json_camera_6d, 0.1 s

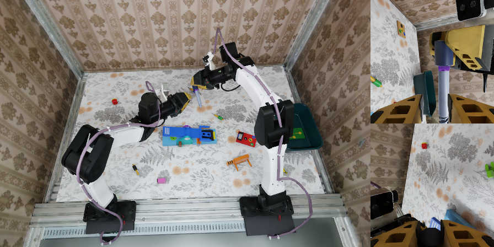R 39 -163 920, -83 19 52, 55 16 82, 21. L 11 -99 899, 83 -43 37, 19 -40 -90, 24. Camera 939, -2 -49 -87
{"right": {"position": [0.039, -0.163, 0.920], "rotation": [-0.072, -0.967, 0.243, 0.550, 0.165, 0.819], "gripper": 0.021}, "left": {"position": [0.011, -0.099, 0.899], "rotation": [-0.530, -0.811, 0.249, 0.193, -0.401, -0.895], "gripper": 0.024}}

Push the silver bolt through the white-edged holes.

{"right": {"position": [0.039, -0.164, 0.920], "rotation": [-0.072, -0.967, 0.243, 0.550, 0.165, 0.819], "gripper": 0.007}, "left": {"position": [0.009, -0.101, 0.888], "rotation": [-0.527, -0.817, 0.236, 0.176, -0.377, -0.909], "gripper": 0.023}}
